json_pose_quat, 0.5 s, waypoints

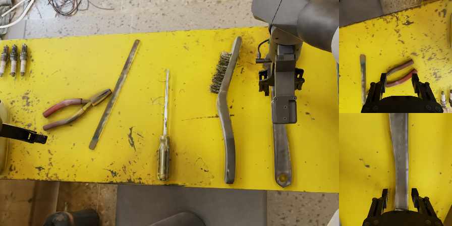R 355 -258 24, -24 1 -97, -4 100 2, 44. L 238 284 108, 0 0 -100, 25 97 0, 47. Camera 156 -206 843, 18 23 -96, 4 -97 -22
{"right": {"position": [0.355, -0.258, 0.024], "rotation": [0.120, 0.020, -0.993, -0.008], "gripper": 0.044}, "left": {"position": [0.238, 0.284, 0.108], "rotation": [0.000, -0.127, -0.992, 0.001], "gripper": 0.047}}

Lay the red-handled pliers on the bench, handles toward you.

{"right": {"position": [0.366, -0.258, 0.101], "rotation": [0.037, 0.020, -0.999, -0.002], "gripper": 0.072}, "left": {"position": [0.268, 0.262, 0.099], "rotation": [0.001, -0.267, -0.964, 0.004], "gripper": 0.052}}
